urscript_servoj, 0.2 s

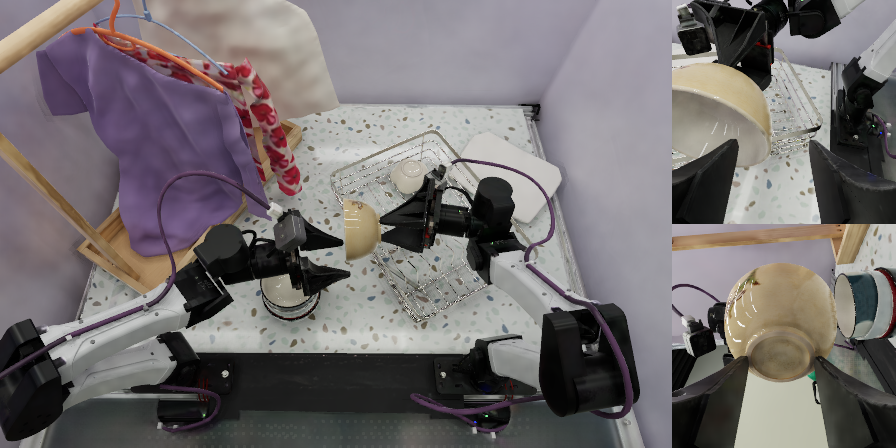R joints 9 69 29 29 -68 83, 226 -93 241, 22 97 -7, -7 -6 -100, 57. L joints -49 56 28 29 28 -4, 157 -10 256, 21 -98 1, -98 -21 8, 59. Camera -164 0 952, 48 0 -87, 0 -100 0
servoj([0.1549, 1.2064, 0.5103, 0.5070, -1.1824, 1.4430]) # right
rq_move(89) # right
servoj([-0.8629, 0.9750, 0.4898, 0.5012, 0.4943, -0.0779]) # left
rq_move(81) # left

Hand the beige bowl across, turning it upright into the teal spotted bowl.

servoj([0.1958, 1.2053, 0.5079, 0.5893, -1.1618, 1.4782]) # right
rq_move(207) # right
rq_move(78) # left
